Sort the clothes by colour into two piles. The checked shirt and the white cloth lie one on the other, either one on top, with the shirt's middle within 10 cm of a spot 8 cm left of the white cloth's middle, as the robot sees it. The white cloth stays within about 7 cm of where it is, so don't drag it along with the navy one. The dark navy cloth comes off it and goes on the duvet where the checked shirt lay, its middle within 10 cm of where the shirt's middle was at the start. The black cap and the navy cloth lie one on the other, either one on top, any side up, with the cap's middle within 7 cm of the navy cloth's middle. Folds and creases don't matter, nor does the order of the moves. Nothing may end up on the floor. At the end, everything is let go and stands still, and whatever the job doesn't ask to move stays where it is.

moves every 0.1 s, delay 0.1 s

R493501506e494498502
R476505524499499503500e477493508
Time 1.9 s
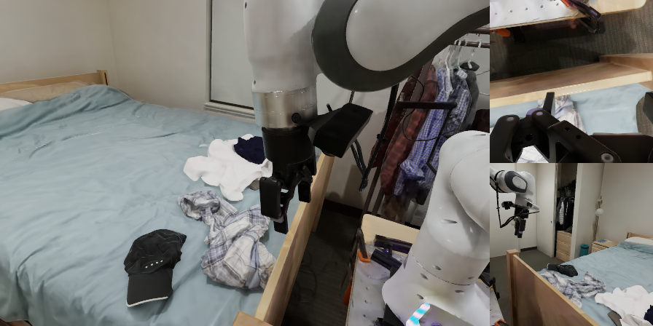C527 R526574340520598495445507417088e625473329

R453511552498498506500e453487518
R432521589497497509500e426484533
R422534624497497510500e404485551
R441530600497497505500e418489546
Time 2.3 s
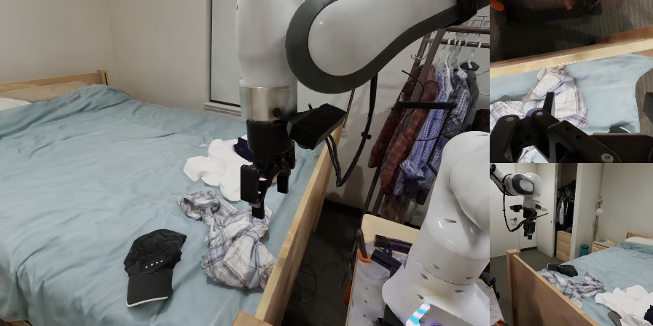C527 R512578359509600495445500416088e615471334

R447542615499497504500e413497558
R455551627502496505500e416507565
R466539599503496504500e437508551
R479545607504497503500e441515554
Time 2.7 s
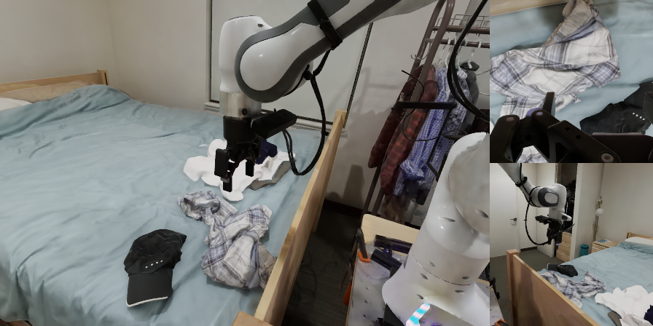C527 R500590393502600495446497416088e594470348

R487543598505496502500e450518550
R491535582505496502500e461517542
R494522555504496500500e475513530
R492510528502497500500
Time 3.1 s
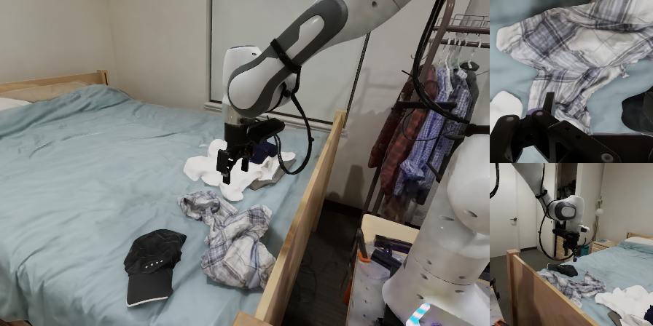C527 R499601415500600498447498416088e583473359

R490500510502497500500
R490495504502497500500
R493495504502497500500
R496496506
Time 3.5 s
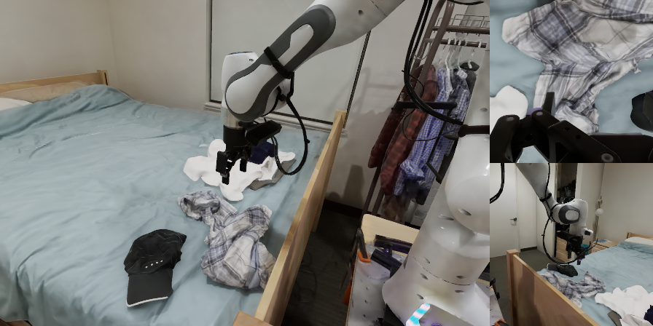C527 R497603419500600499448499414088e580474363

R498497505
R500499504
hold
hold
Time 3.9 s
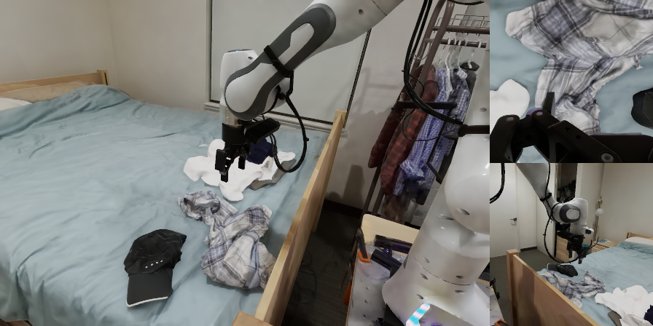C527 R497602420500600500449500414088e580474363

hold
hold
hold
hold
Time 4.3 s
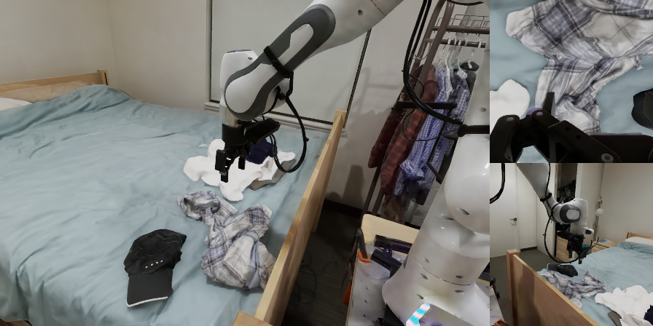C527 R497603420500600500449500414088e579474363

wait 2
R497514503499501500488
R494528506499501500488
R490541509499501500491
R490535509
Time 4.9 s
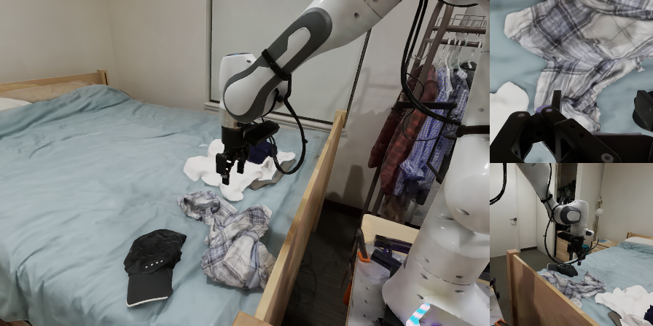C527 R496607421501600499449500414076e577476365

R488539511501501501489
R487540513501502502489
R485543514501502502492
R489533512501502501500
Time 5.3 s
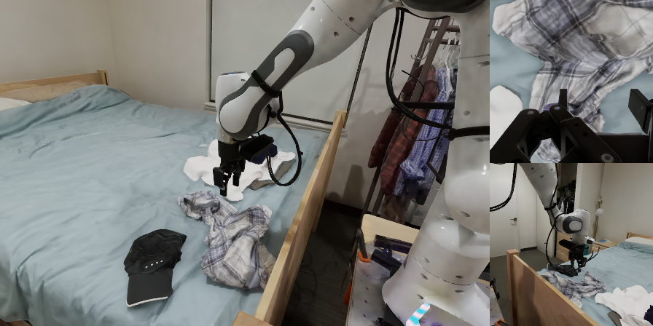C527 R494619422501600498449499414065e570481371

R489536512501502501488
R489538513502503501488
R489538513502503501491
R491539512502503501500
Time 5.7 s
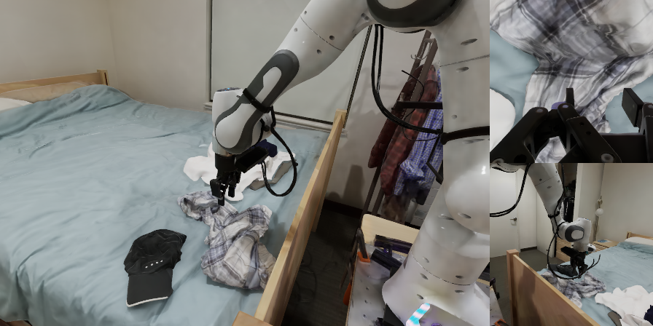C527 R492629424501600497449498414053e564487377

R491538510502503501500
R493534509503503501500
R494529508503503501500
R495524507503502501500
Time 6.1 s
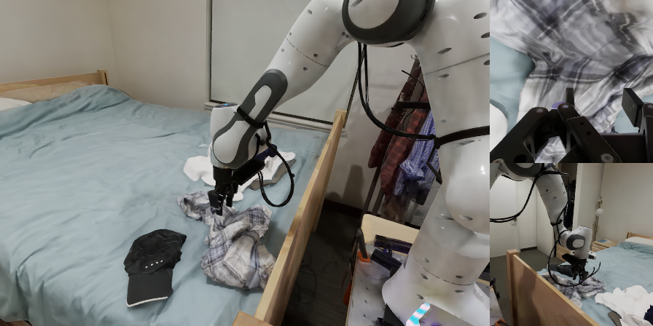C527 R490640425501600497449498414053e560492381

R495515506503502501500
R495512506503502501500
R495512505503502501500
R495514505503502501500
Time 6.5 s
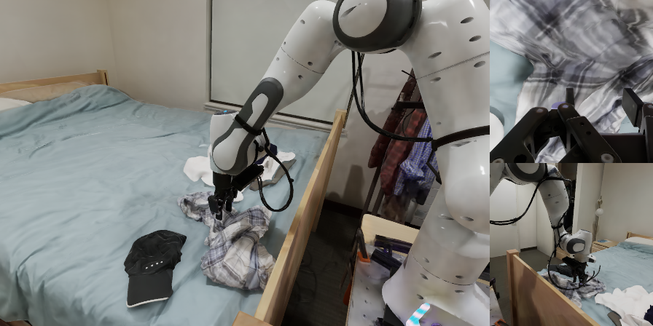C527 R490643426502600496449498414053e558495383

R495516505503502502500
R495518505503502502500
R495520505503502502500
R495519505503502502500
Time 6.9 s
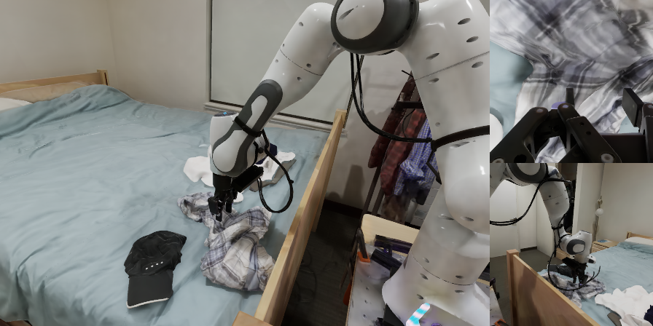C527 R490645426501600496449497414053e557496383

R495517506503502501460
R495516506503502501460
R496515506503502501460
R497516506503503501460
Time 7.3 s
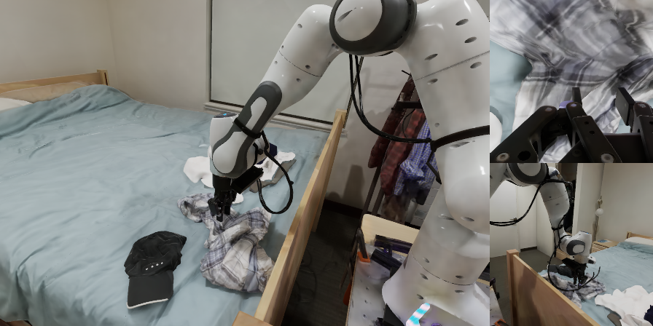C527 R490645426501600496449498414031e557496384

R497516504503502501469
R496516502503502501479
R497517502503502501488
R497517502503502501489
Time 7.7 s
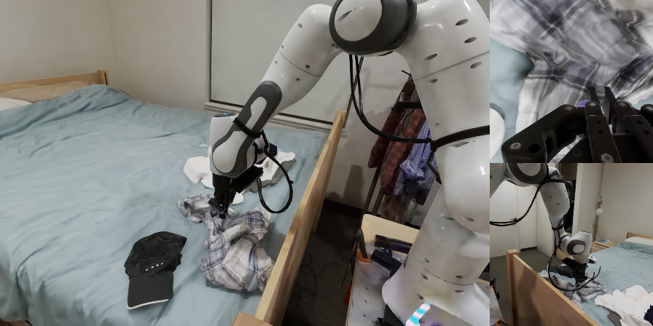C527 R490645426501600497448498414011e557496384

R497517502503502501489
R497517502503502501489
R497517503503501501490
R497517503503501501490
R497517503503501501490
R497517503503501501490
R497517503503501501490
R498517503503501501490
R498517503503501501490
R497517503503501501490
R498517503503501501490
R498517503503501501490
R498517503503501501490
R498517503503501501490
R498517503503501501490
R498517503503501501490
R498517503503501501490
R498517503503501501490
R498517503503501501490
R497502502503501501490
R497488501503501501490
R497474501
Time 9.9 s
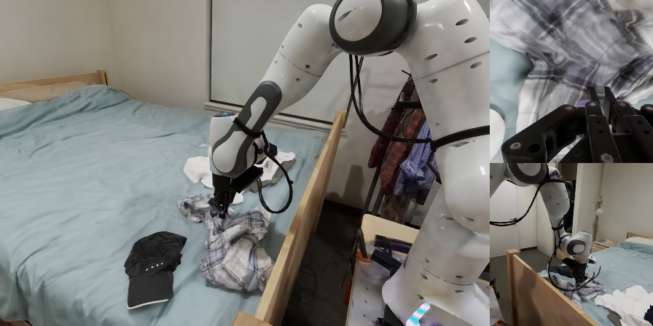C527 R490644426501600497448498415011e557495383

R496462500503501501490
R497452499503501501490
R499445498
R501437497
